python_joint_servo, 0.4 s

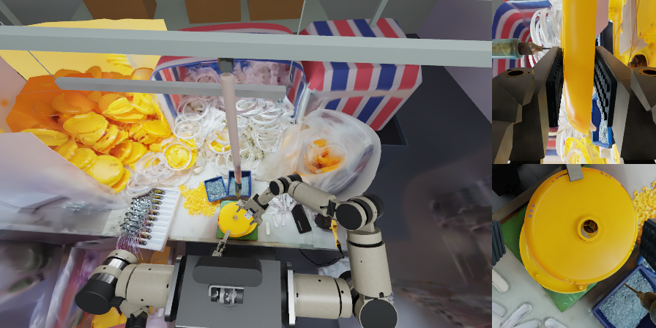R joints 28 101 126 69 -5 49 -115, 286 -16 241, -12 37 -92, 59 78 24, 76. L joints -53 -92 162 -81 140 62 -18, 236 68 86, 93 -36 3, 4 2 -100, 17. Camera 33 -43 1219, 48 3 -88, 6 -100 0
right.servo_j([0.497, 1.766, 2.204, 1.202, -0.088, 0.853, -2.007])
right.gripper.move(0.076)
left.servo_j([-0.917, -1.598, 2.832, -1.408, 2.436, 1.080, -0.322])
left.gripper.move(0.017)

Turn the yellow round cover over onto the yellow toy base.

left.servo_j([-0.948, -1.694, 2.786, -1.311, 2.453, 1.047, -0.385])
left.gripper.move(0.000)
